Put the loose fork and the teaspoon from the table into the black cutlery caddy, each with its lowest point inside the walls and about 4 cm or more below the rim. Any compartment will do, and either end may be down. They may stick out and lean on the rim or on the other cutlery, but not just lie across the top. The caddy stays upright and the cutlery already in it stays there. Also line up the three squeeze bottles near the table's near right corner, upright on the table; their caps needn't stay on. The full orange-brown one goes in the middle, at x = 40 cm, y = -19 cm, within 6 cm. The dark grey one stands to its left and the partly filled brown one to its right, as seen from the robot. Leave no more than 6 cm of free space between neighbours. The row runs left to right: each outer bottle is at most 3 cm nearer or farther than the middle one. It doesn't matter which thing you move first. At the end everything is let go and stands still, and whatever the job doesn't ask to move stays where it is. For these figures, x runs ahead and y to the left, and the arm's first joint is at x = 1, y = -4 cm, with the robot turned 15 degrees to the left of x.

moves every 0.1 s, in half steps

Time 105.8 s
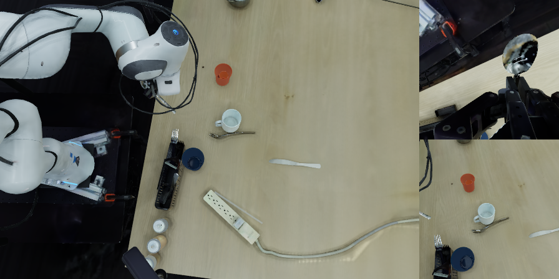C576 R449723351465594499550520584009e381599304

R481446463510488523491
R480450457510488523491
R485460448510488523491
R488470443511488521491
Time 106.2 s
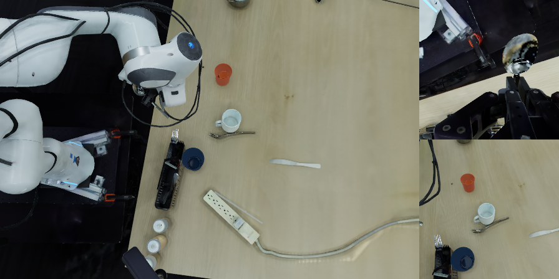C576 R446714341451587501539520590009e381599302

R492488435510490520491
R494498435508490519491
R500506434507490518491
R506506434507490518491
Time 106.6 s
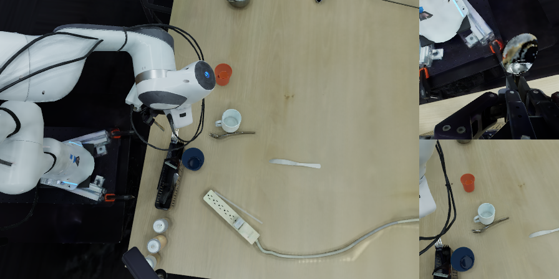C576 R445713327439579503530519594009e386600300

R507506432507490518491
R508508433507490520491
R510510435508488519491
R512510436508488519491
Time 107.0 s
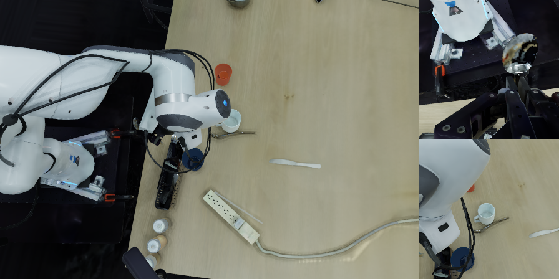C576 R446715313429570502520517597009e396602298

R513510434507490518491
R511510433507490518491
R514512433508490519491
R513512434508490519491
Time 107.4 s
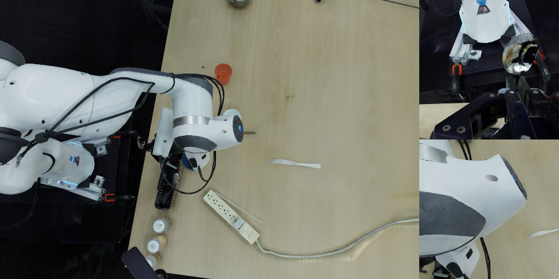C576 R448718299420560500510514598009e407607295

R517512435507490518491
R514512435507488518491
R516514437507488518491
R517516435508490519491
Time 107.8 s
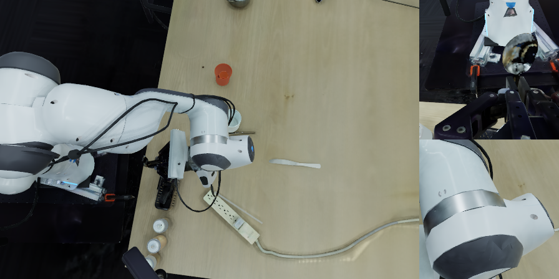C576 R451721286413550496501509600009e418613292

R518514433508492519491
R516512434508490519491
R511506463504494511491
R509506469503494510491
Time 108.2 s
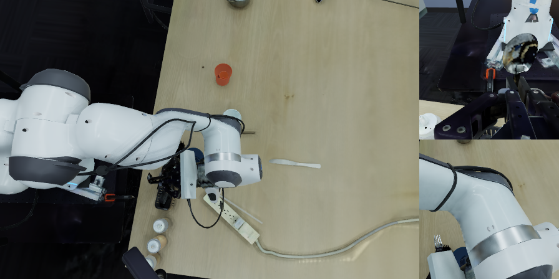C576 R453724275409541494495505600009e427621289

R510504465503494510491
R511510456503494512491
R510510475504498508491
R506502482504496505491
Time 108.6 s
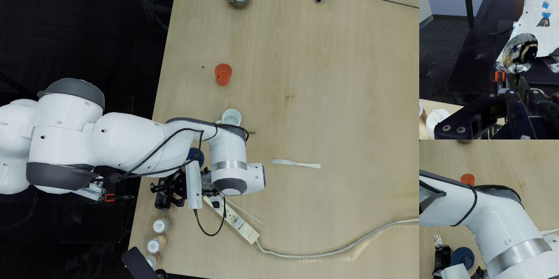C576 R455725268407535492492502600009e432626287

R505498484502494504491
R504502478501496506491
R503508482501498506491
R507504485502498504491
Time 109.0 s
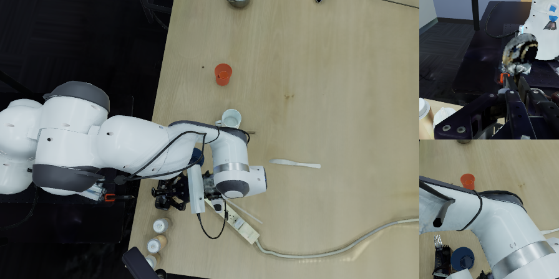C576 R456726265406532490489501599009e433628287

R505502486502498504491
R505502486502498504491
R504504485502498504491
R503502490
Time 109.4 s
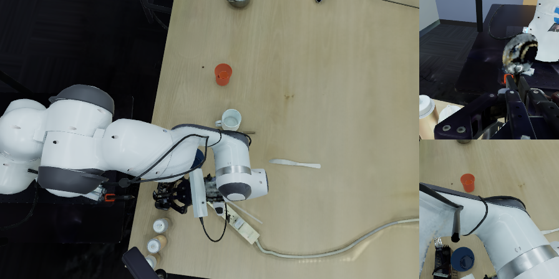C576 R456727262405530489488499599009e435630286

hold
hold
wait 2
R498512499
R496526495
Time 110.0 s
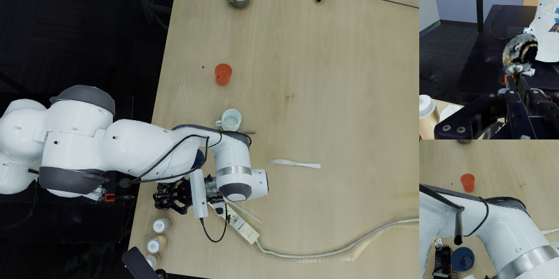C576 R456728262405530489488499599009e435630286

R493542492
R493548490
R493548492
R493546492
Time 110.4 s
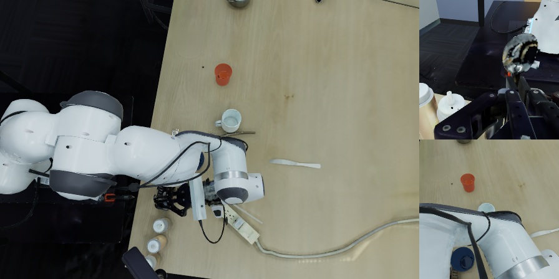C576 R455737260405530489488499599009e438635284

R493546492
R495546491
R496544492500500500491
R496536495
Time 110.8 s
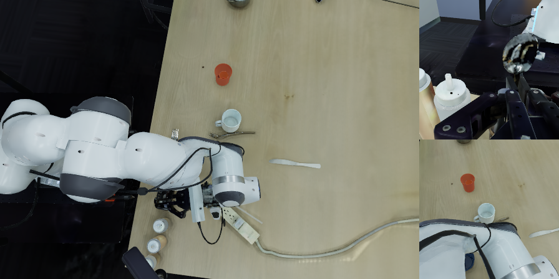C576 R454746259405529489488499599009e441639283

R498528496
R498514496
R500512497
R500514497
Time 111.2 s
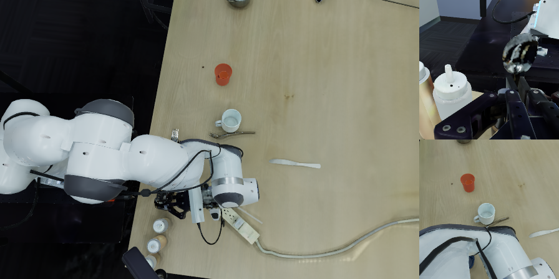C576 R453749258405530489488499599009e442641283

R498518499
R497518498
R498516496
R498514496
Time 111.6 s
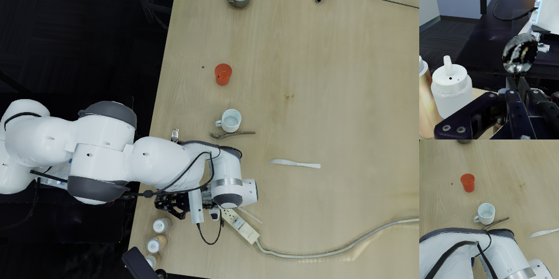C576 R453752257405530489488499599009e443643283

R500510497
R500506500
hold
hold
hold
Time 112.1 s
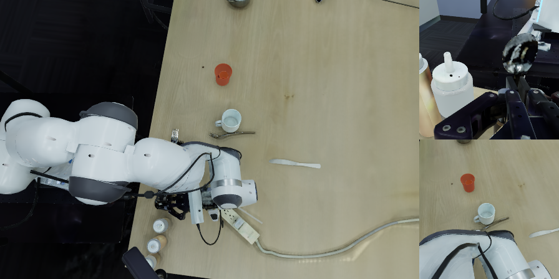C576 R453753257405530489488499599009e443643282

R502500501500500500539
R502500501500500500539
R502500501500500500538
R500500500500500500528
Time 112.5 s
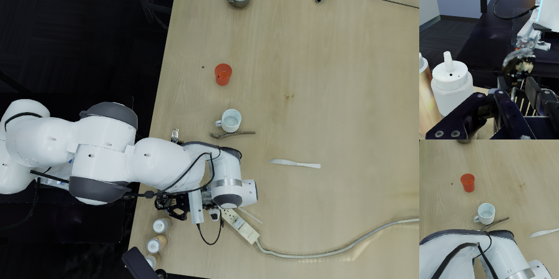C576 R453753257405530489488499599033e443643282

R500500500500500500519
R500500500500500500509
hold
hold
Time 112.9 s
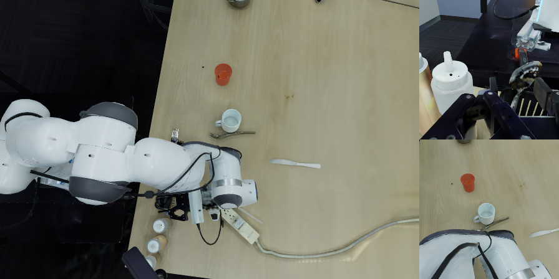C576 R453753257405530489488499599047e443644282

hold
R523488503502498501500
R544476506504496501500
R565474510509490502500
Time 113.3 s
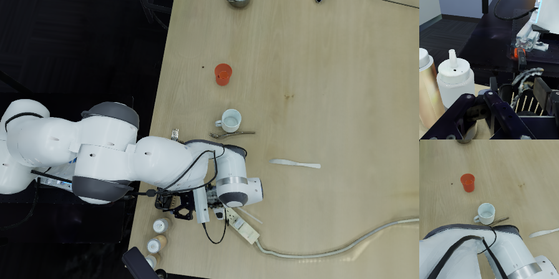C576 R459750258405530487485496599047e444645283

R565482510513486503500
R564496512520478503500
R563504510523474503500
R558508510524472501500
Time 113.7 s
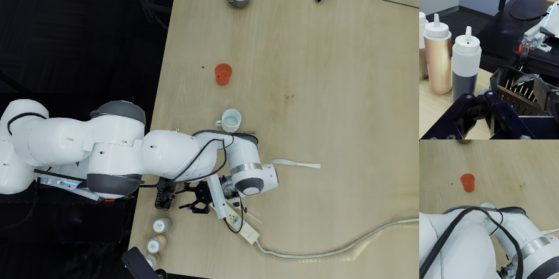C576 R472750261408532477470481593047e447652286

R553514510526474502500
R548516509526474502500
R548516509525472504500
R549514512526472502500
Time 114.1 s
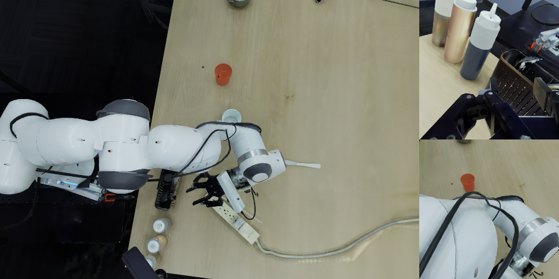C576 R481753263412535467455466582047e449657289

R547514514526472502500
R546514513526472502500
R546514513526472502500
R547514518524472501500
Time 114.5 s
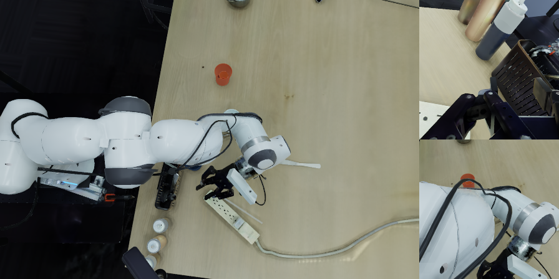C576 R492756267421542456439449561047e450660292

R547512518524472501500
R545510520527472501500
R544512521527472501500
R543510520526474502500
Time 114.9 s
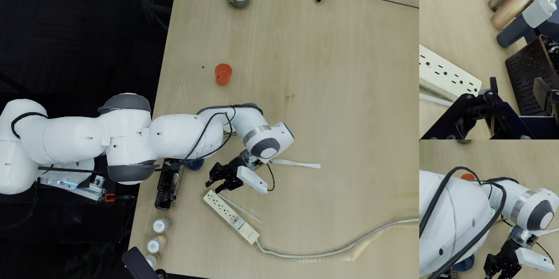C576 R501759272430551450430439536047e450661295

R541508522526472502500
R543506526526472502500
R541504529524472501500
R540502531526472502500
